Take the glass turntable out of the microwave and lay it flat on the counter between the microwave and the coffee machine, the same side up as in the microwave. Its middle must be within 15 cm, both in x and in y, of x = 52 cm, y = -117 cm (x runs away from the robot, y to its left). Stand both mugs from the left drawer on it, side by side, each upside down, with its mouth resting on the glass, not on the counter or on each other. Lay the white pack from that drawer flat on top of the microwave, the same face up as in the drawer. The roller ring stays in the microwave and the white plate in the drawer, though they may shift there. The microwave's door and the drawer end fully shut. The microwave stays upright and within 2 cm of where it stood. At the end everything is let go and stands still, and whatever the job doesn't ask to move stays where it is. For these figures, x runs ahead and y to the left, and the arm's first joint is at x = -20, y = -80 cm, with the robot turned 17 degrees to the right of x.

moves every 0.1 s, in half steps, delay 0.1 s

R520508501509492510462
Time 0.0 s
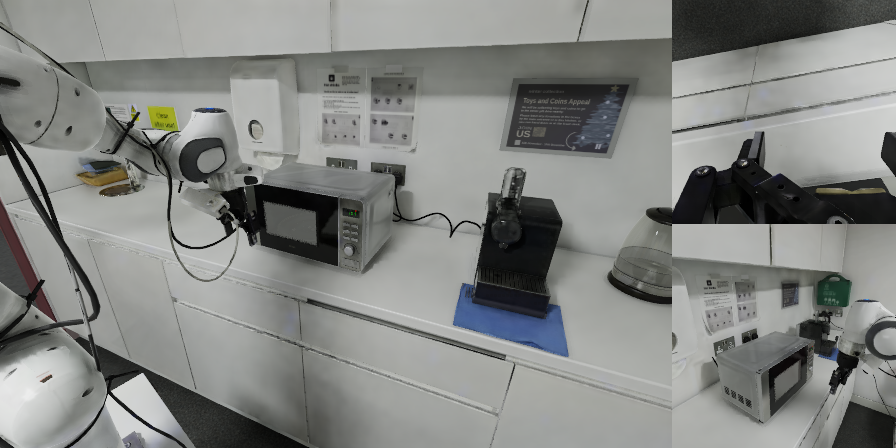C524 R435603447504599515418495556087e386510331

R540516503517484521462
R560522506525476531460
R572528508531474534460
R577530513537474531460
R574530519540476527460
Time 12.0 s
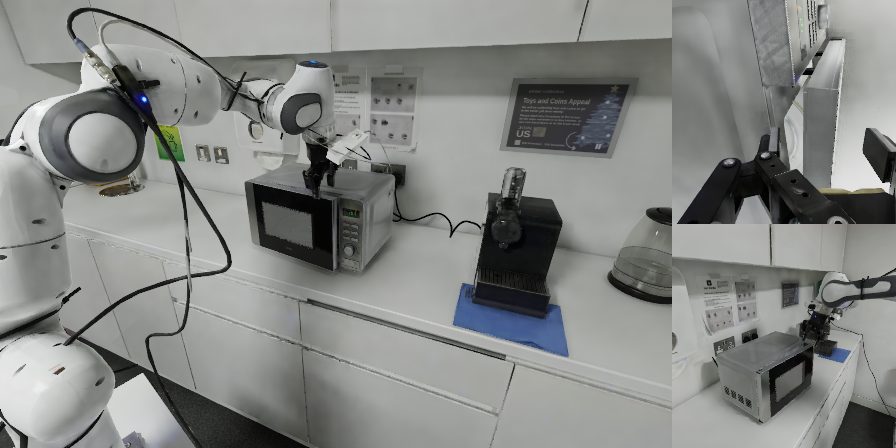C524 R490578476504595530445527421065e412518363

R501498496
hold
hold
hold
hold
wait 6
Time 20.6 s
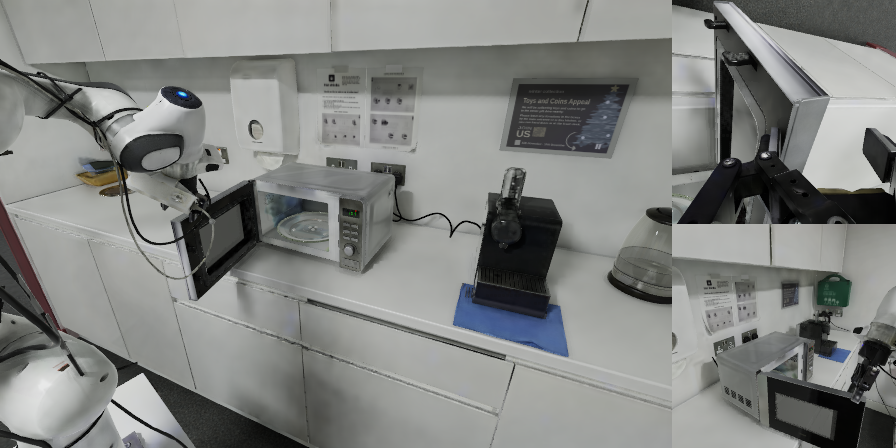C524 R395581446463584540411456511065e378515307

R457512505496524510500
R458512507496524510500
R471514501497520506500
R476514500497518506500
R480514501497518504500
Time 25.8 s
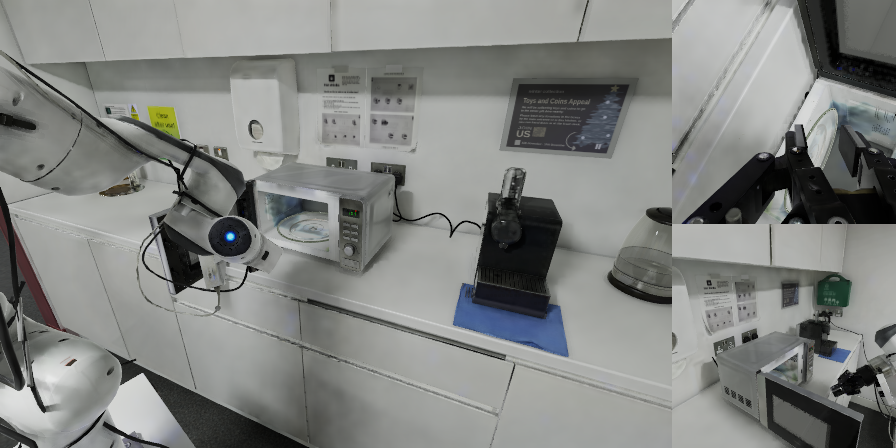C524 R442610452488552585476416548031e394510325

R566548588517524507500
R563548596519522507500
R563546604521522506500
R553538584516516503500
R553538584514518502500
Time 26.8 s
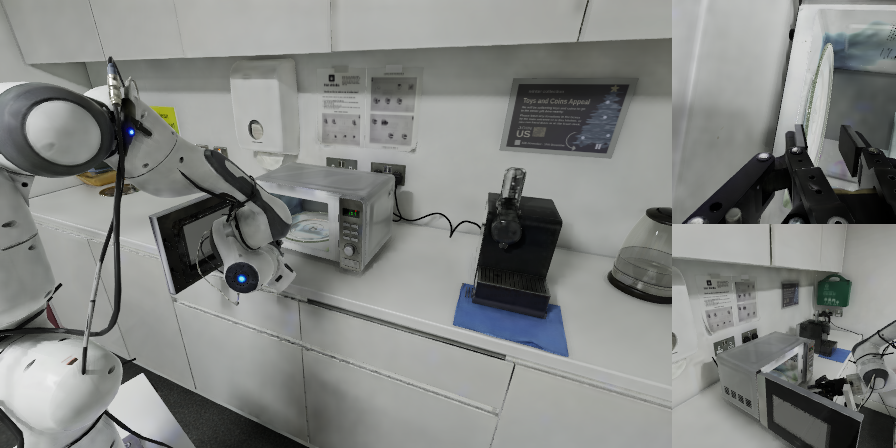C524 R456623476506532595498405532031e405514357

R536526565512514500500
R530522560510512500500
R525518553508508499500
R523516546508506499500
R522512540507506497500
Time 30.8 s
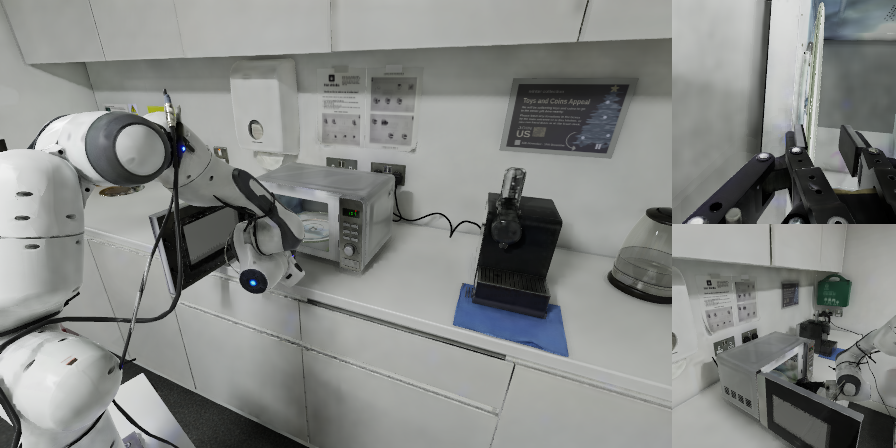C524 R465627497516520597502402520031e410524376

R508516522495502503500
R508516524493502503500
R508516522493502503500
R505516517495502503500
R504516513495502503500
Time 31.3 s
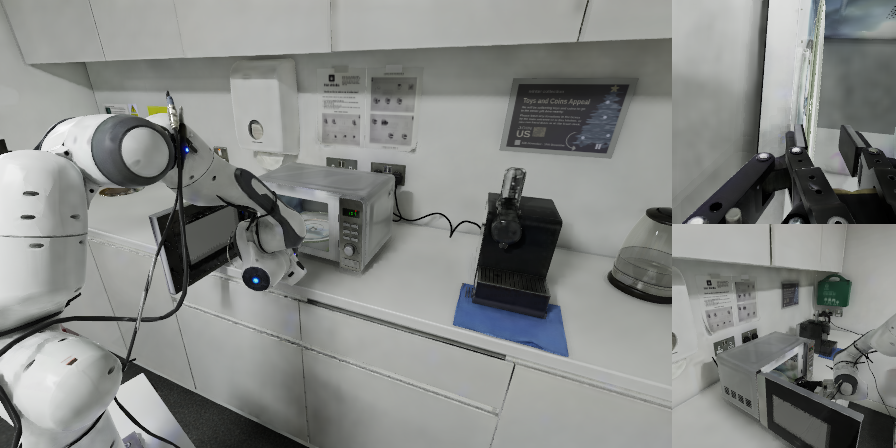C524 R466627500517520596502402520031e411525377

R502516511495502505500
R500516510495500503500
R501514508495500503500
R501512508
R499510506
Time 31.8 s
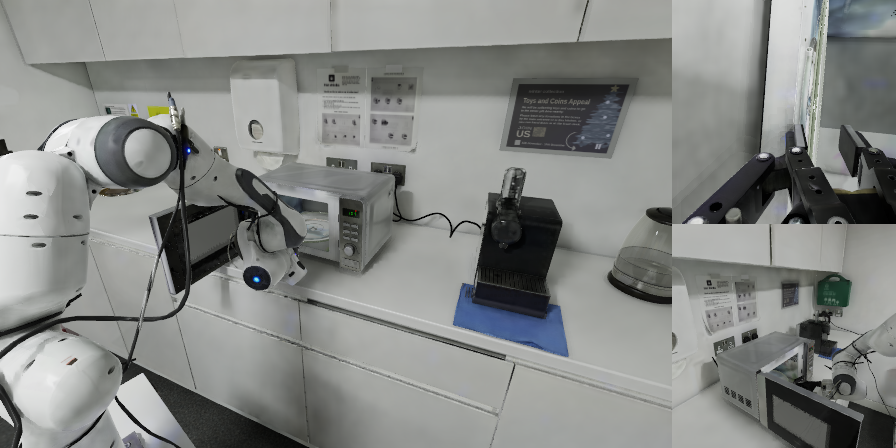C524 R466629501517522596503402522031e411526378

R499506504
hold
hold
hold
hold
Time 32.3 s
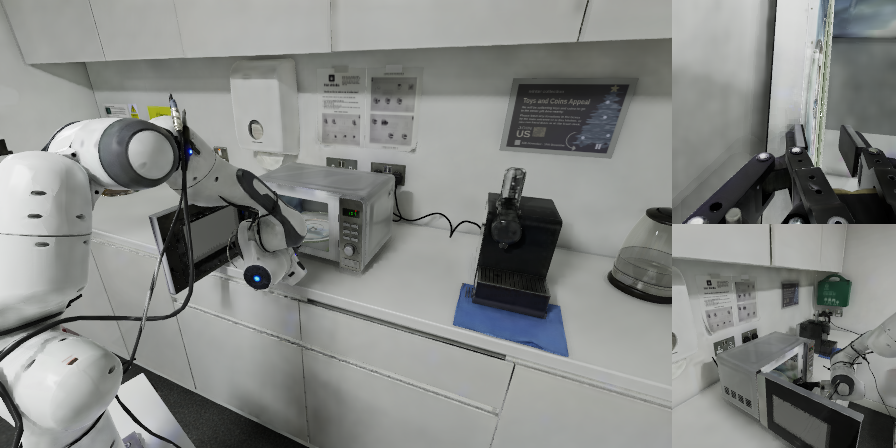C524 R466630501517523596504403522031e411527379

hold
hold
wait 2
R496498499
R496498499
hold
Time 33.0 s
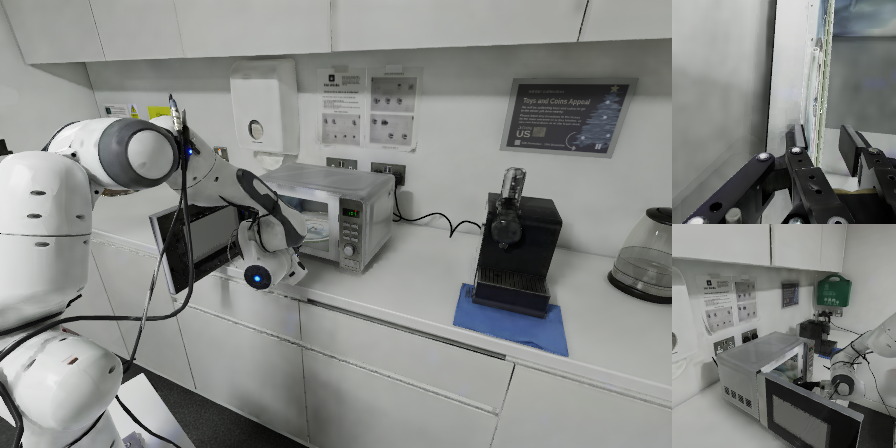C524 R466630501517523596504403522031e411527379

hold
R498492498
R499484496
R502482502
R503478507
R505476509
R504476511
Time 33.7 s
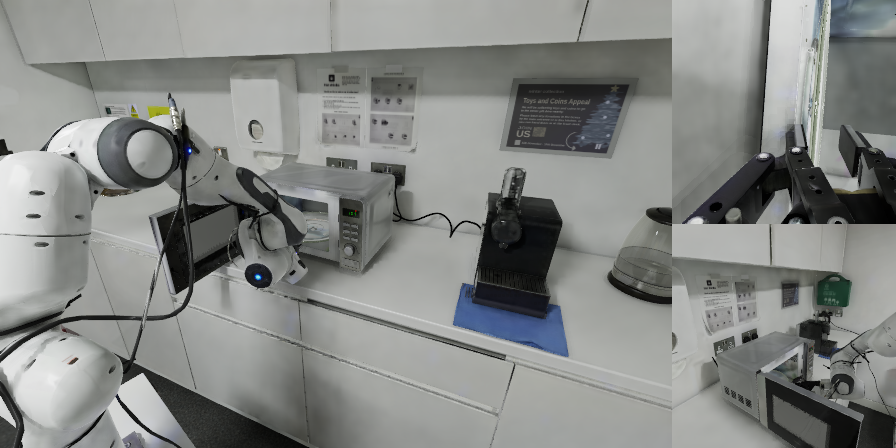C524 R467628502517522596503403522031e411526379

R508480515
R509486520
R512488524
R515488531
R518488538
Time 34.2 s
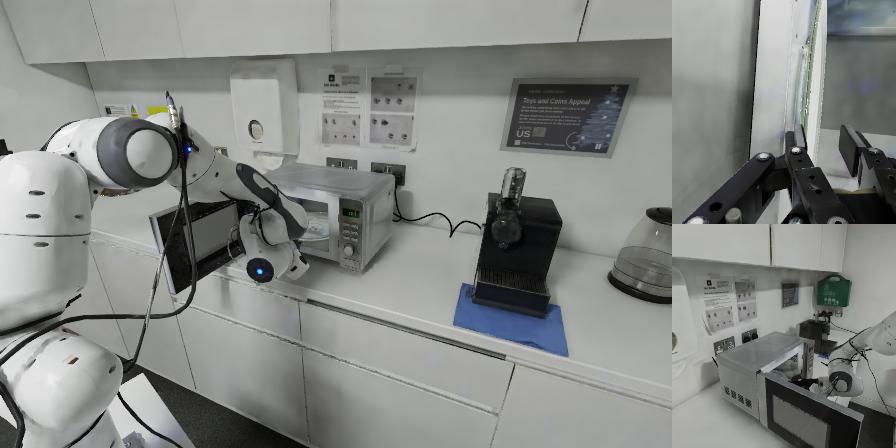C524 R468627503517524596504403524031e411527379

R521488544
R517486541504500499468
R514486535504500499468
R511484530506500499471
R508482526506500499481
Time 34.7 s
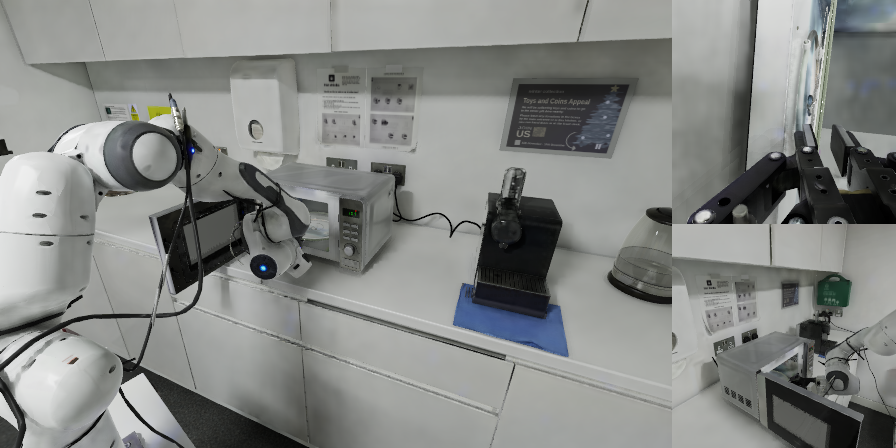C524 R469627506517525595504403524009e411528381

R505486519504500501491
R505486517504500499493
R503484517504500499493
R503484517504500499493
R503486517
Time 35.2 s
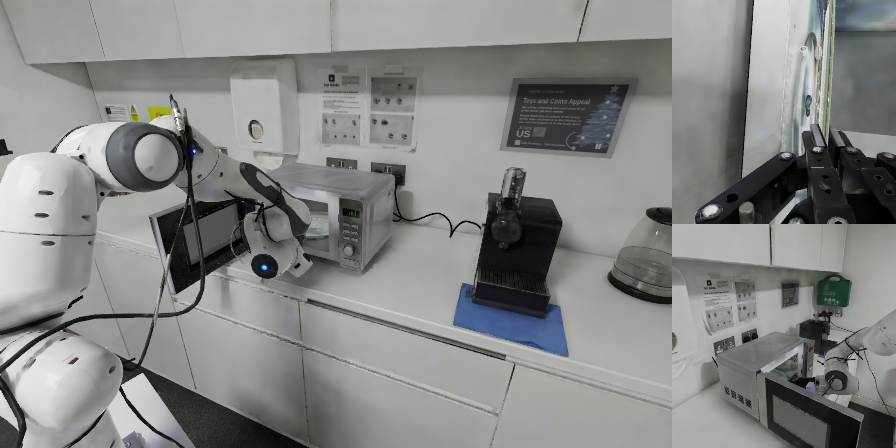C524 R470627507517525595504403524007e411528382

R503484517
R503484517
R503486517
R504476515
R502466513
R499458506
R496452499
R493450495
R490450490506500499493
R489452484506500501493
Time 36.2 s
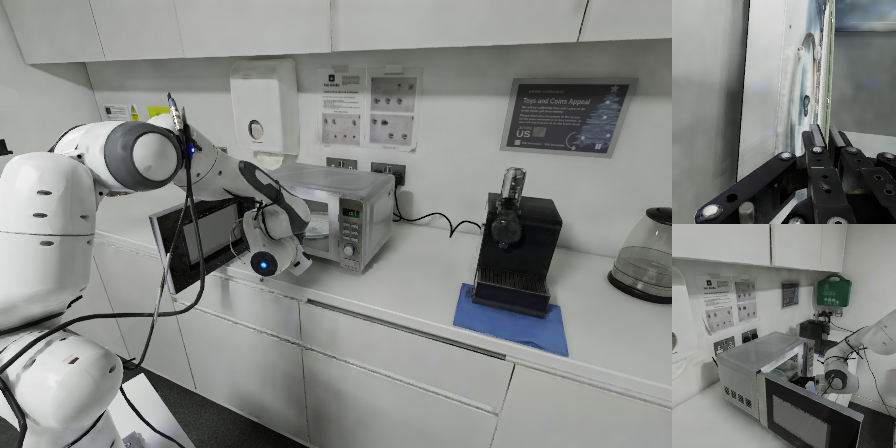C524 R469626507517525595504403525007e411528381

R485454479
R484458475
R484462475
R484466475
R486468477
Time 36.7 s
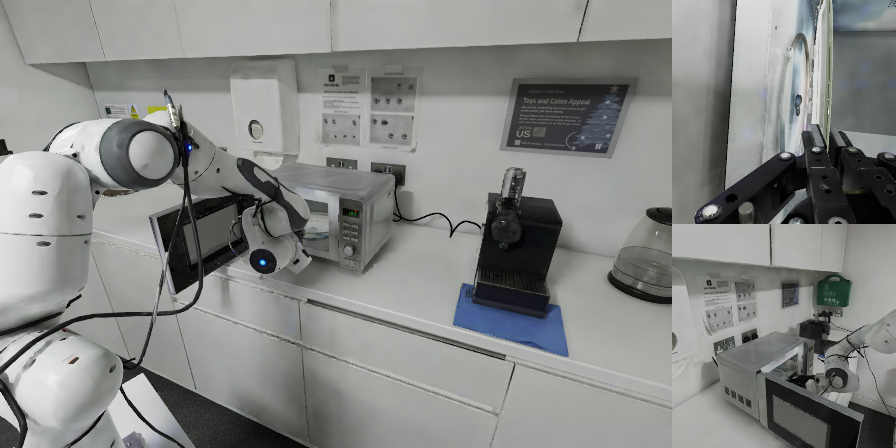C524 R469624507517525595504403524007e411527380

R487468480
R487470480
R487470480
R487470482
R490474486
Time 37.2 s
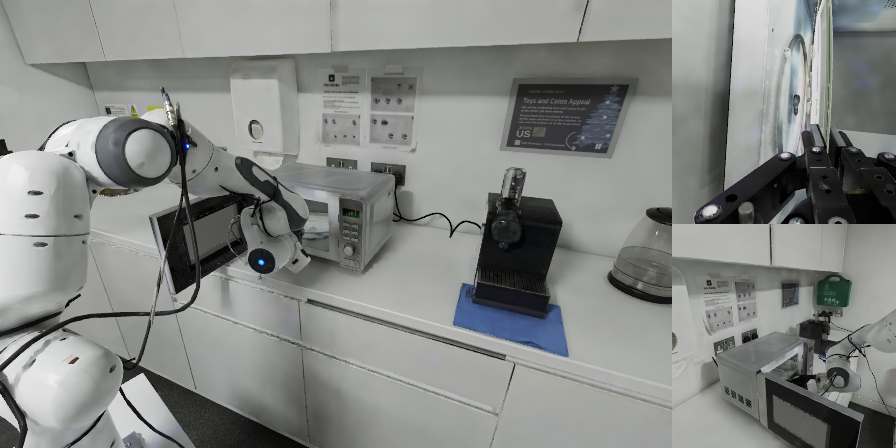C524 R468622505517525595505403524008e410526378

R493482493
R498492498
hold
R503502507
R505504507
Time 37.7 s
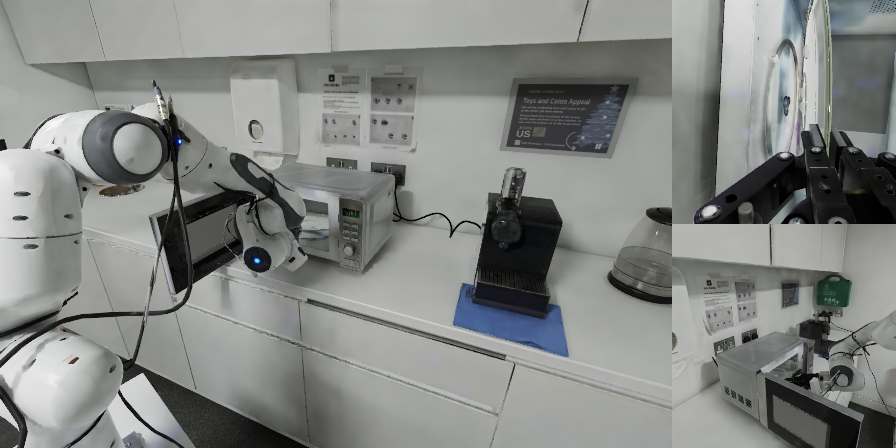C524 R467620503517524596505403523008e409523375

R505504507
R507504507
R507504507
R505504507
R503504507
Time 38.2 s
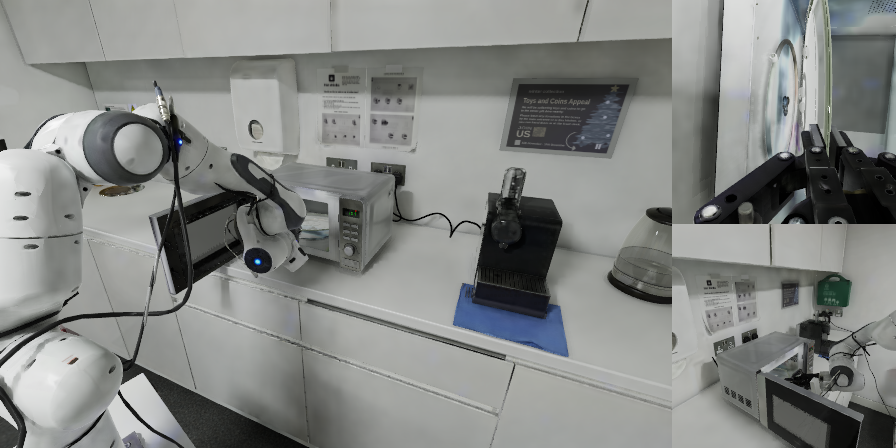C524 R467620503517523596505403523008e410524376

R503502507
R503500507
R503500505
R503500505
hold
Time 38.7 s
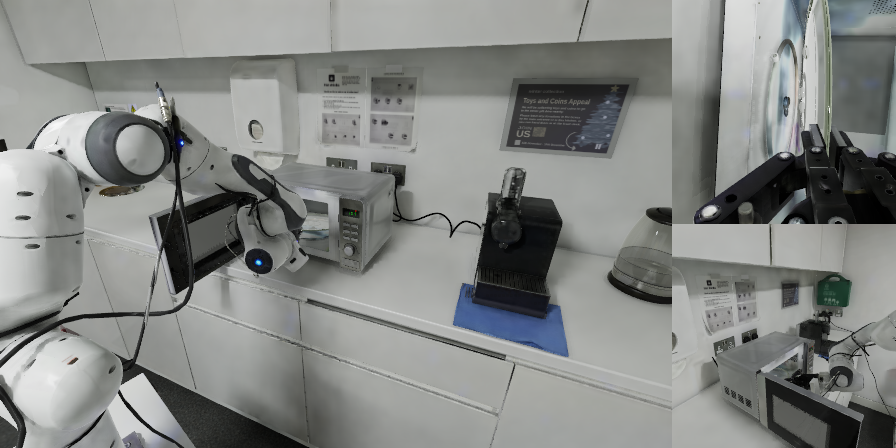C524 R467620504517523596504403522008e410524376

hold
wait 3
R491500470500498500491
R482500440500496500491
R472498414502492500491
R462496390502490498491
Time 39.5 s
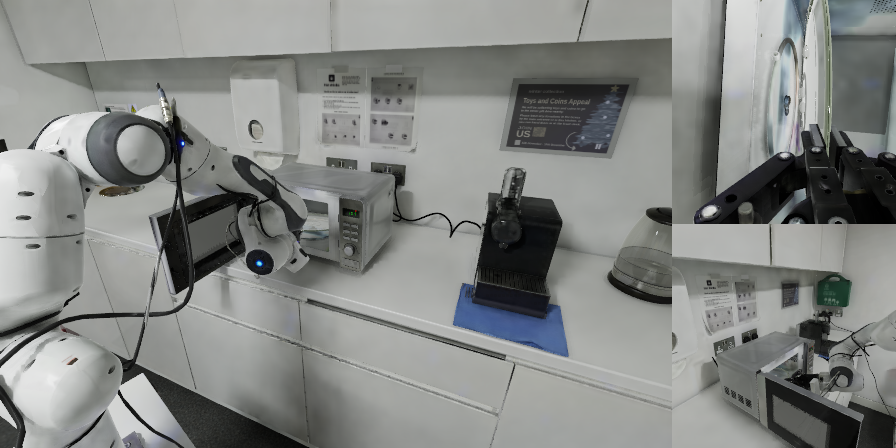C524 R467620502516522596504402522008e410523374

R456492375502490500492
R451488370504490501492
R449484370504490501492
R449482370506490501492
R463482396506494501492
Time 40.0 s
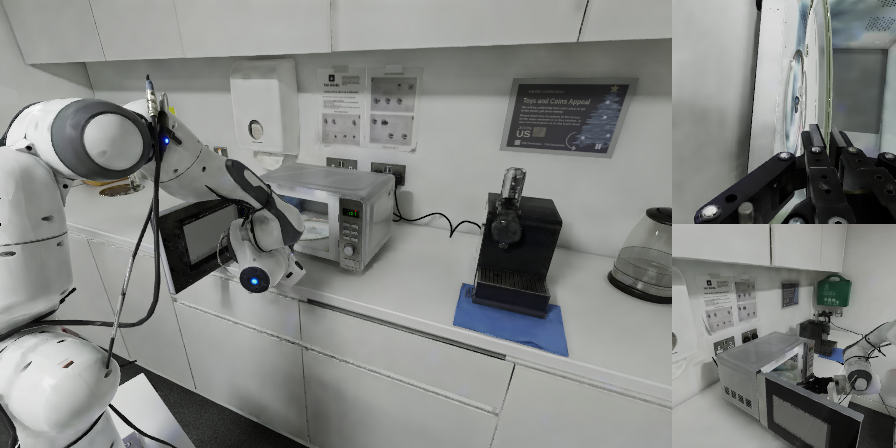C524 R462621485510522597502402522008e409518365

R469482395506494501492
R470484391504492501492
R476486403504494501492
R484484394506494503491
R487484386506494503491
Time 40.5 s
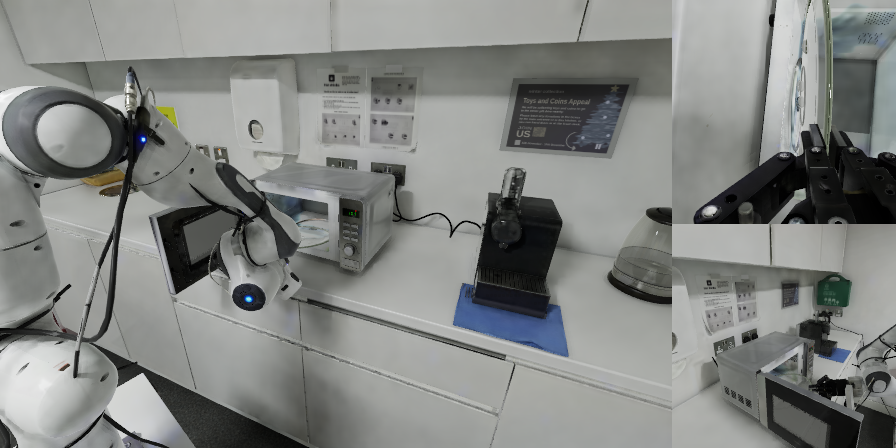C524 R459621471506521598499402521008e407514356

R490486389505496505491
R493486383505496505491
R494486379505496507492
R495486386505496507492
R499484384505498509492
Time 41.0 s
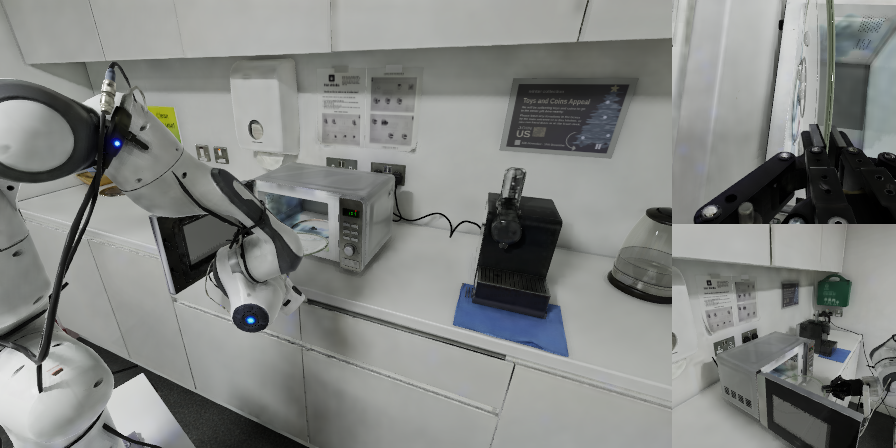C524 R461621455502520598496402521008e406512347

R501482387507498509492
R499480396506498511491
R507482400508498512492
R512480405508498512492
R513480413508498512492
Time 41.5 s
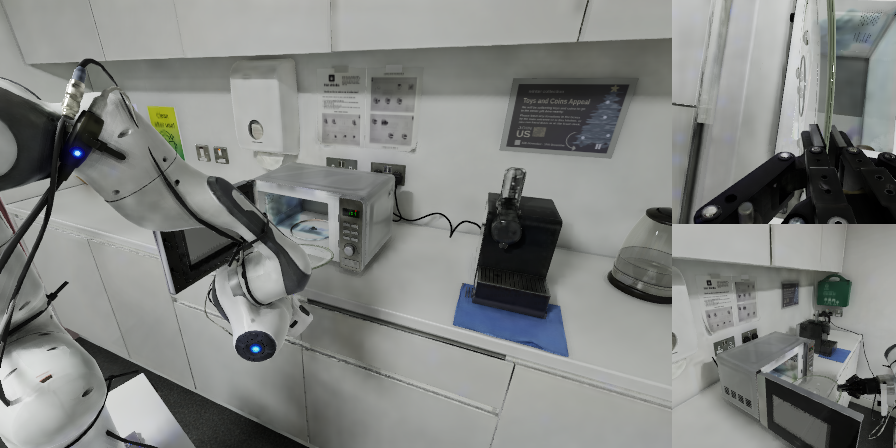C524 R467622437500521598495402521008e406511340

R520482416508498512491
R526480419508498512491
R531480422510500512490
R539482425510500512490
R547486429508500512489
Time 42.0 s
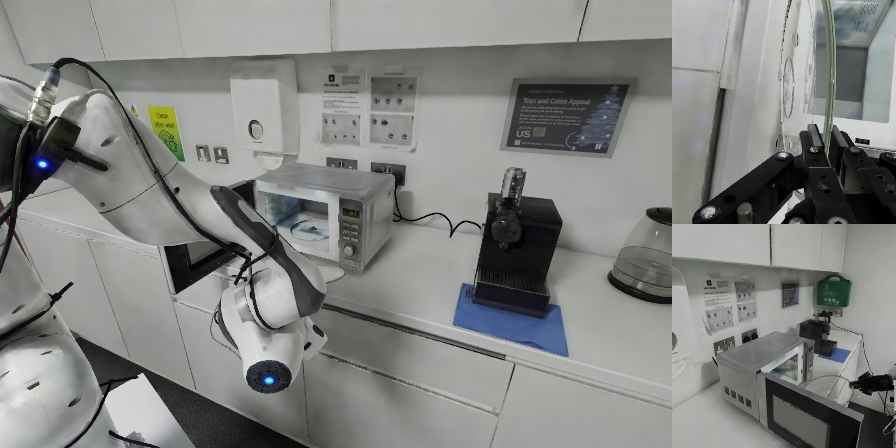C524 R475621422501521598495402521010e409511337

R550490433508500512490
R557494439508500512490
R562496444508502512490
R561498450508502512490
R568500457508502512490
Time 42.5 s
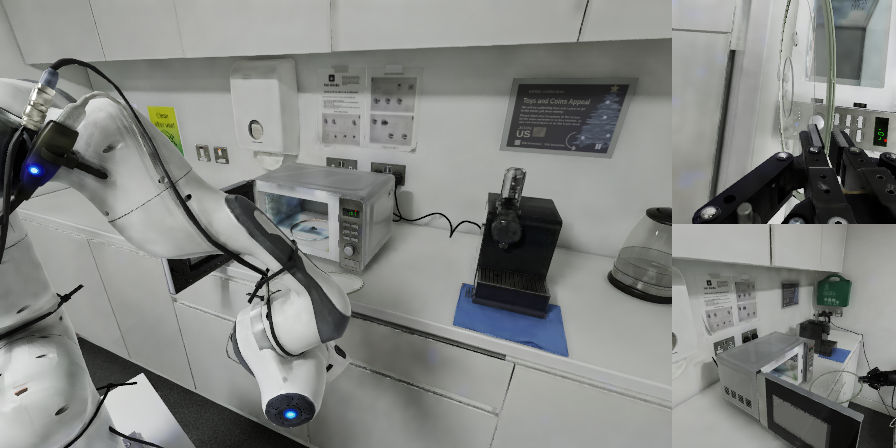C524 R488621409504520598495402520010e414513338

R571500461508504512490
R573500466508504512490
R576502470508506512490
R580500473508506512490
R583502476508508512490
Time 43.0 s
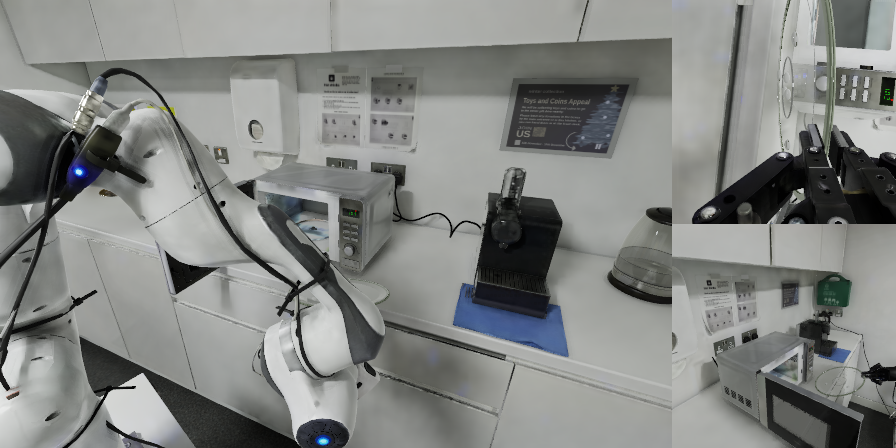C524 R503622403507520598496402520010e424516343

R590504481508512512490
R597508488510514510490
R582508494510514510490
R580512507510514510490
R581516522510516510490
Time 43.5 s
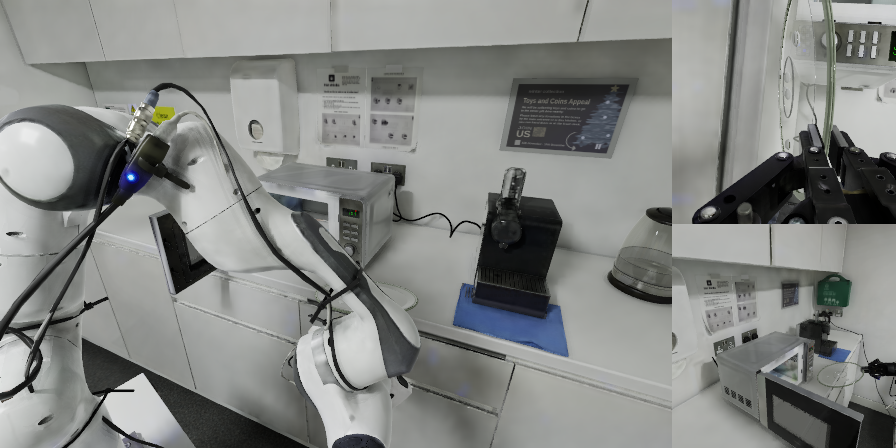C524 R519624400514518597497402519010e432521348

R580520542509516510490
R578522556509518510490
R576526566507518509490
R573528571507518509490
R569532569505518509490
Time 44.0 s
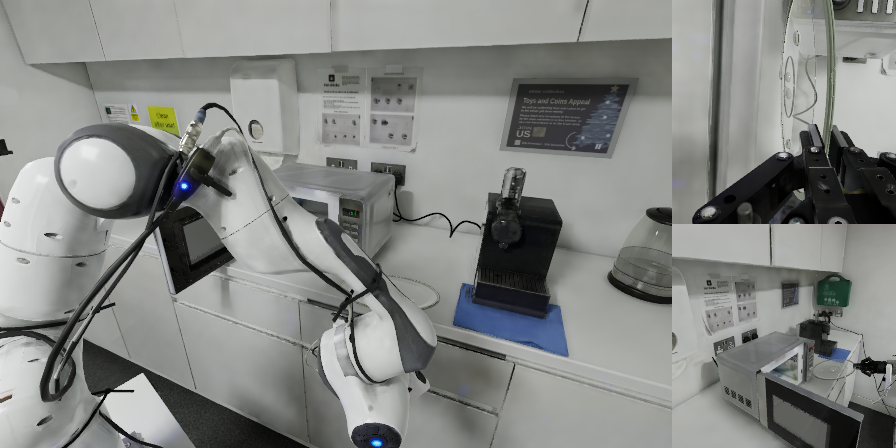C524 R533627409522515596499401516010e439527354

R562534563504518511490
R547530545502514511490
R535536532502510511490
R527542523503508509490
R520538514503508509490
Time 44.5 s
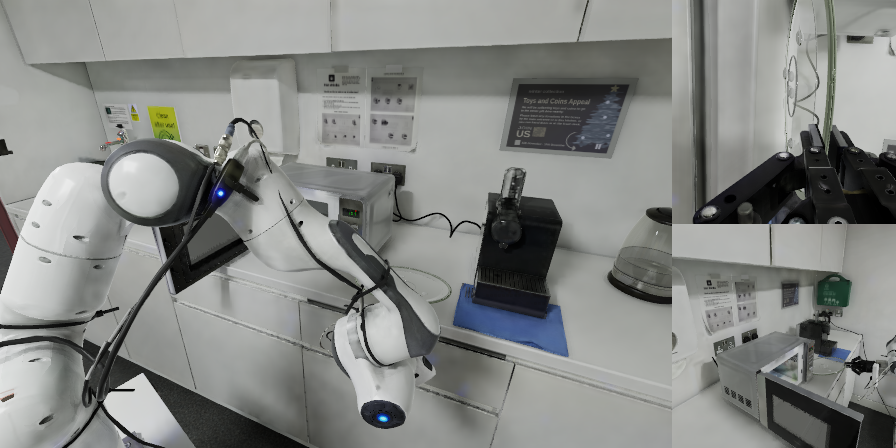C524 R541630418527513595500401514009e443532359

R514542511503508509490
R509542506503506509491
R506538503503506507491
R504538501503504507491
R502536498503504507492
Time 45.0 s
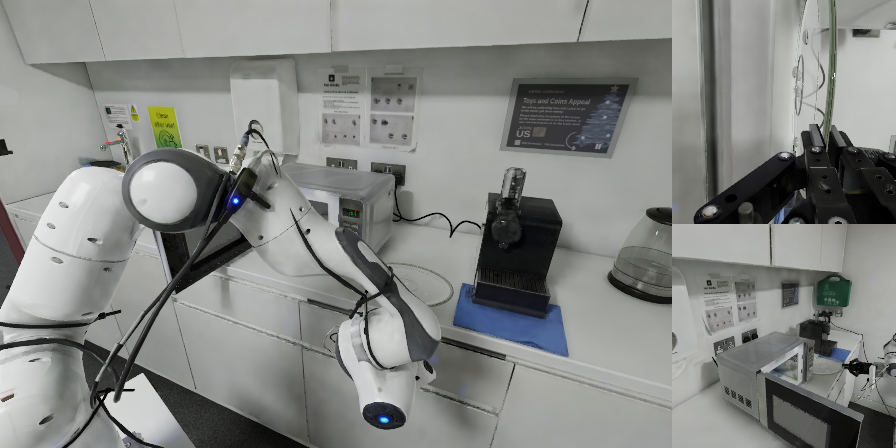C524 R542634420529513595501401513008e445535361

R501534496503504505492
R501534496501504504492
R501538496
R499538496
R499534496
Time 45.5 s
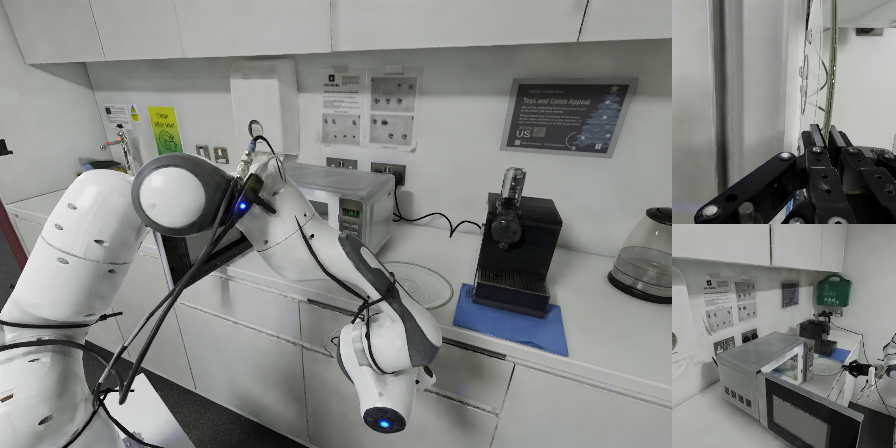C524 R543637420529513595502401513007e447537362

R499530496
R499526496
R497522495
R497522495
R497522495
R497520495
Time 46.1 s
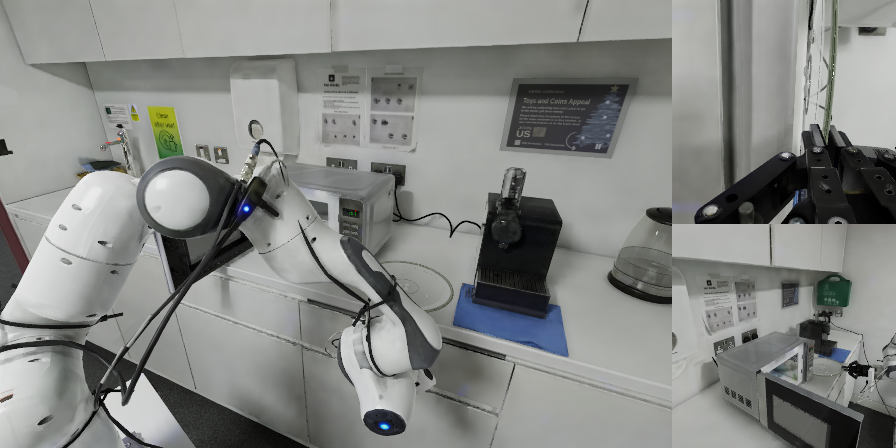C524 R543639420529513595502401513007e447538363

R497514495
R496508497
R496504497
R496504497
R496504497
R496504497
R496504497
R496504497
R496504497
R496502497
R496502497
R496502497
R496502497500500502537
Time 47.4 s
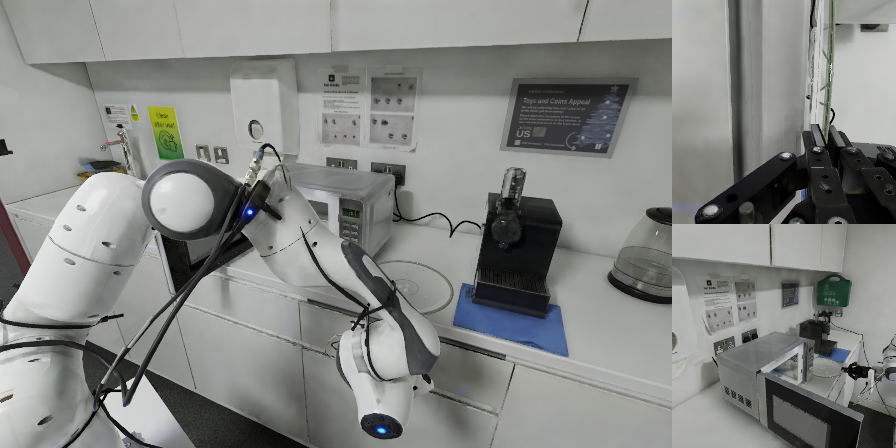C524 R543640420530512595503401512007e448539363

R496502497500500502537
R498502498500500502535
R502496502500500498526
R505492505500498498517
R505492507500498498508
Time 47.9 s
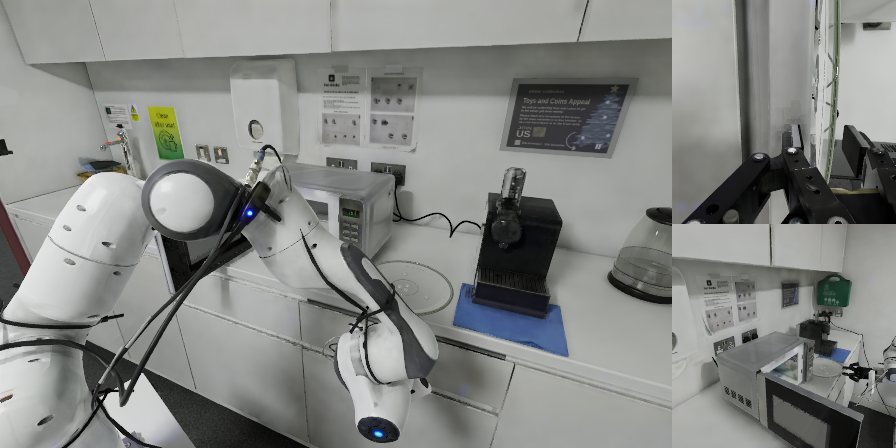C524 R542642419530513594505401512044e448539363

R505492505
R503492505
R501494504
hold
hold
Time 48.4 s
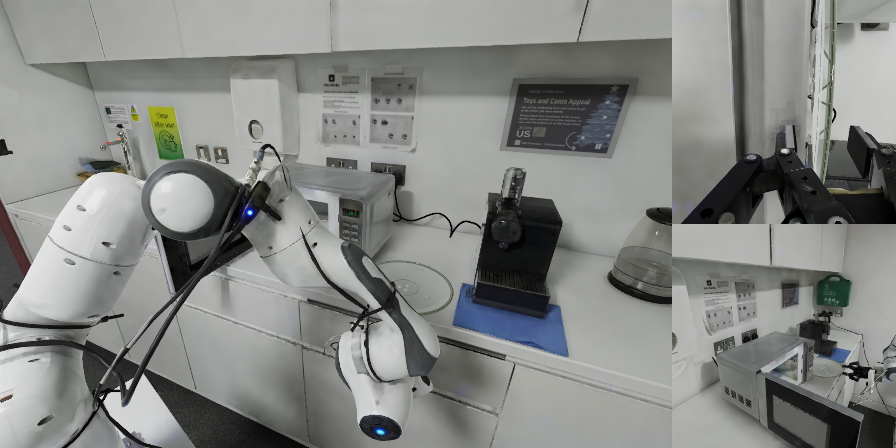C524 R543641420530512595504401512044e448539363

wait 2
R491500472
R483500446
R473500420
R465498405
R454488415495496495500
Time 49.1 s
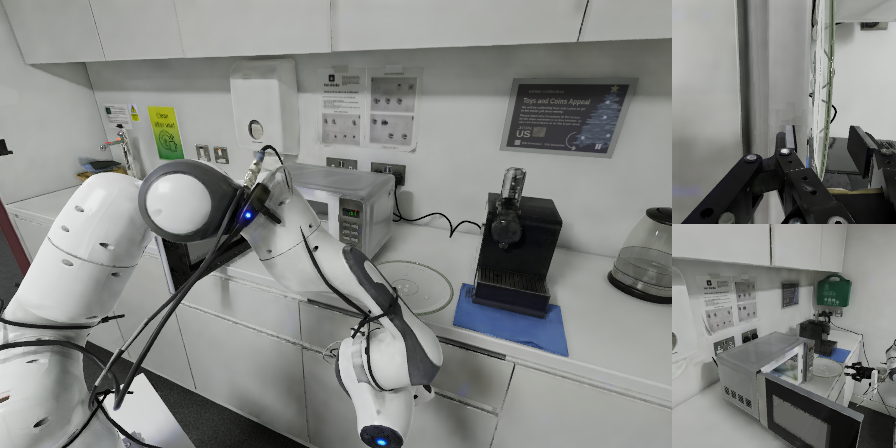C524 R542641412530513595505401512044e448538360

R442478433490494490500
R425458475479486482500
R410440507469480477500
R400430526460478471500
R395424535456476470500
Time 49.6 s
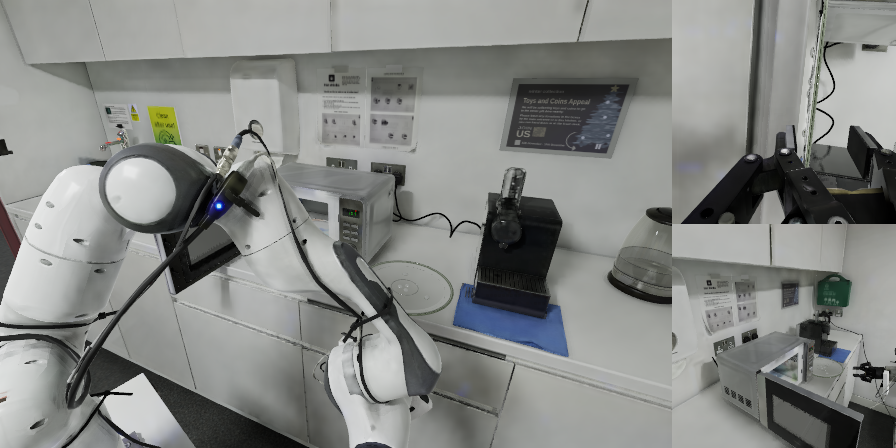C524 R532636406522521595495403523044e440529354

R386420535456476470500
R383422531458476471500
R375424530460476471494
R369424530464474472494
R375432530469476477490
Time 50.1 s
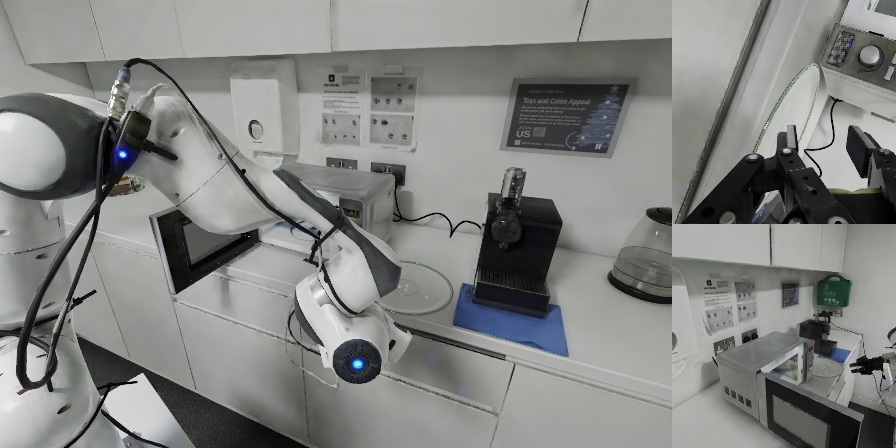C524 R514621415512543589472415545038e419515345

R384440529474480483494
R392450526478482488500
R416468516483488493500
R420472517483488493494
R420472519483488493494
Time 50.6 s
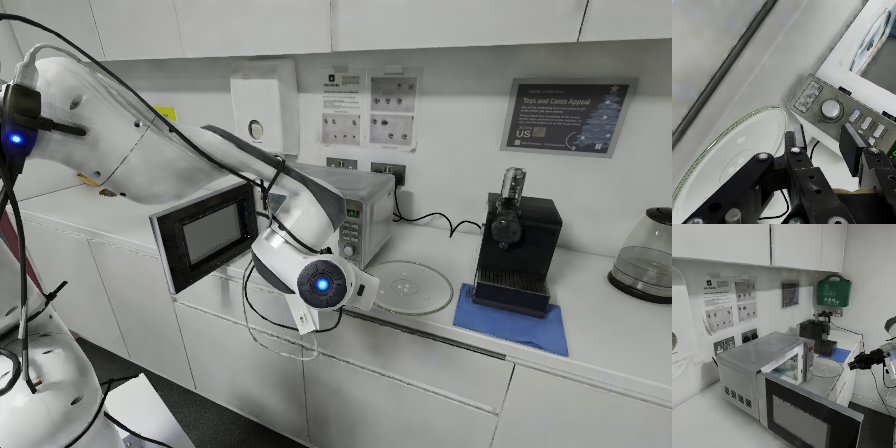C524 R498610421506554584459425551030e403510332

R413468524481486491500
R425474522485488493500
R423470521485488493494
R421472521483486493494
R415468524479484492495
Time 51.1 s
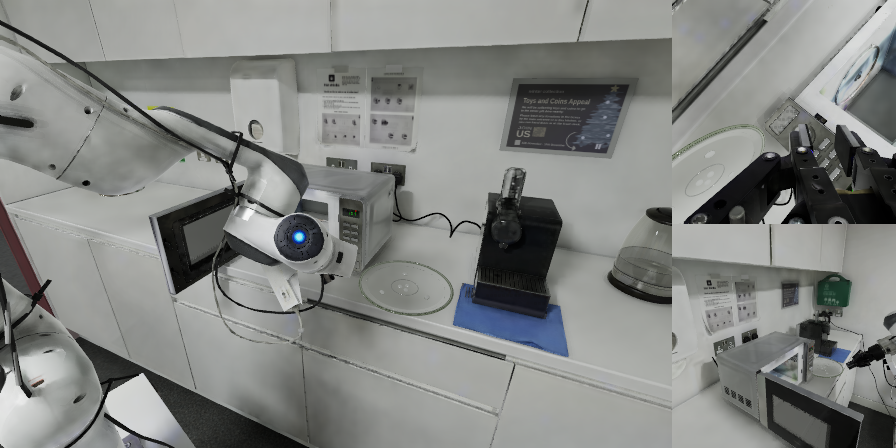C524 R486603427502562579450433554019e394510325

R428476520483488493500
R428474520485488493494
R426474520483488493494
R419472521481486493500
R432478517485490493500
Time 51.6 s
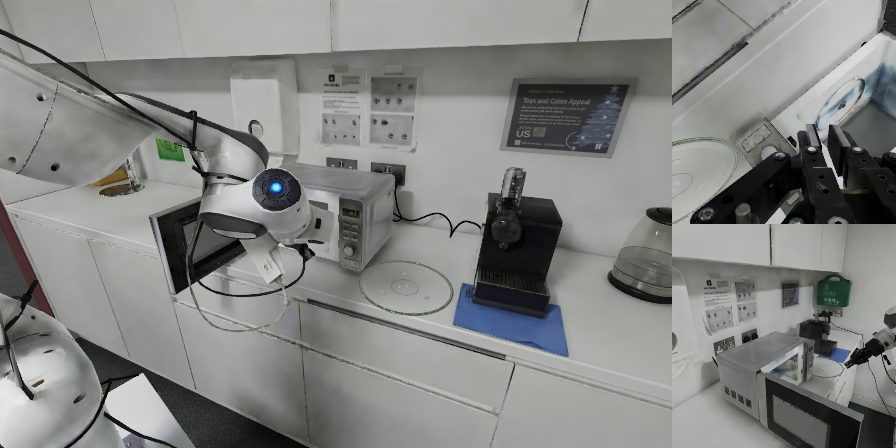C524 R473595433498570571440442555013e386511320

R430476517485488493494
R431478515483488493494
R424474518479486492500
R435480513483488495500
R432476517482486497500
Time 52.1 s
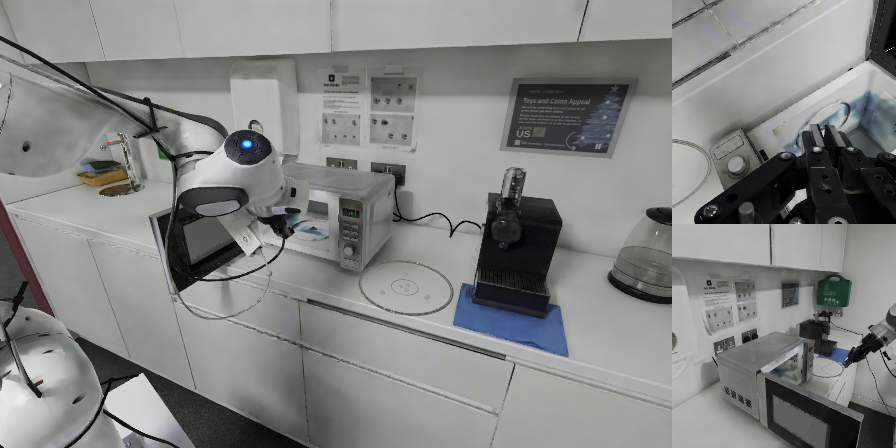C524 R460588438498577564432452556007e380512316

R432474521482486497500
R424470528478484496500
R439478522482486497500
R439478526482486497493
R437480526480486497493
